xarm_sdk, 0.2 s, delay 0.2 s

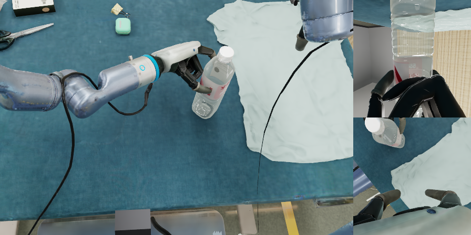R 429 -332 271, 0 12 -99, 84 -53 -6, 43, tips -4 94 123, -14 132 144, -27 84 109, -35 82 78, -49 87 64. L 434 -176 127, -41 -90 -13, 91 -41 0, 58, tips 26 82 128, 44 132 145, 49 71 97, 49 79 70, 61 81 55. Camera -3 2 722, 49 -13 -86, -8 -99 11
right.set_servo_cartesian([429.3, -332.0, 270.8, -176.6, -5.8, 57.4])
right.set_gripper_position(364)
right.move_thumb(-3.6, 93.9, 122.5)
right.move_index(-13.8, 132.1, 144.4)
right.move_middle(-27.2, 84.0, 108.7)
right.move_ring(-35.4, 82.5, 77.9)
right.move_little(-49.5, 86.5, 64.0)
left.set_servo_cartesian([433.7, -175.8, 127.5, -179.9, 82.4, 65.9])
left.set_gripper_position(504)
left.move_thumb(25.7, 82.3, 128.1)
left.move_index(43.8, 131.9, 144.8)
left.move_middle(48.8, 70.7, 97.5)
left.move_ring(49.4, 79.3, 70.1)
left.move_little(60.5, 81.5, 54.8)

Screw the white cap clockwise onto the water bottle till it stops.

right.set_servo_cartesian([428.7, -331.8, 270.7, -176.5, -5.7, 57.7])
right.set_gripper_position(427)
right.move_thumb(-3.5, 94.5, 121.6)
right.move_index(-13.8, 132.0, 144.4)
left.set_servo_cartesian([431.0, -159.8, 138.9, -180.2, 70.9, 62.1])
left.set_gripper_position(108)
left.move_index(43.8, 131.8, 144.7)
